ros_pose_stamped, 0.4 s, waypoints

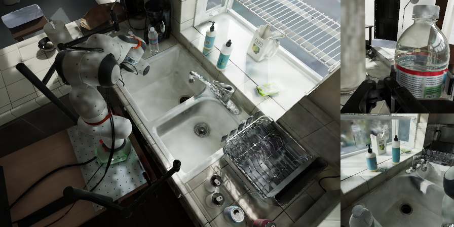R 218 541 159, -33 94 -3, 94 33 7, 62. Camera 86 -480 1013, 23 41 -88, 87 -50 0
pose: {position: {x: 0.2179, y: 0.5414, z: 0.1589}, orientation: {x: -0.395, y: -0.598, z: -0.422, w: 0.555}}
gripper: {position: 0.0617}

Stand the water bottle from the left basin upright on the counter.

pose: {position: {x: 0.2261, y: 0.5714, z: 0.1272}, orientation: {x: -0.419, y: -0.564, z: -0.425, w: 0.571}}
gripper: {position: 0.0609}
